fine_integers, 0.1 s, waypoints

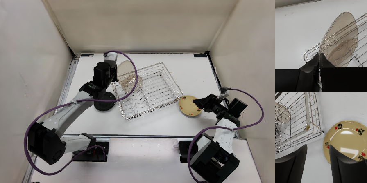R 239 -321 137, 85 40 -33, 15 -80 -58, 42. L 379 160 243, 91 -19 -36, -21 -98 -2, 3. Camera -120 23 855, 51 1 -86, 0 -100 -1
23865,-32092,13728,-21471,2373,-13081,4182,37891,15989,24321,24934,-2752,17118,290

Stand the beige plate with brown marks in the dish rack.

20579,-35155,11406,-21320,4785,-11569,4194,38108,13197,25922,23989,-5721,17653,0
